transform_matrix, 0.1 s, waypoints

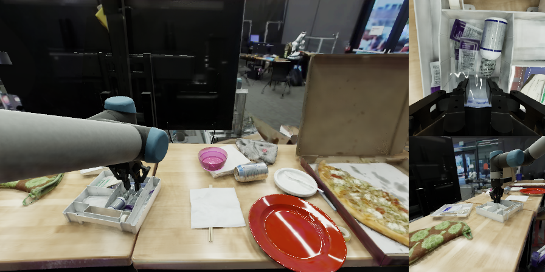R 420 153 47, -1 2 -100, -22 98 3, 26. Camera 15 -242 518, 83 29 -47, 34 -94 3
matrix: -0.976 -0.217 -0.010 0.420 -0.217 0.976 0.024 0.153 0.004 0.025 -1.000 0.047; gripper: 0.026

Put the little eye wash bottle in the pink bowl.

matrix: -0.980 -0.196 -0.036 0.408 -0.200 0.968 0.151 0.153 0.005 0.155 -0.988 0.052
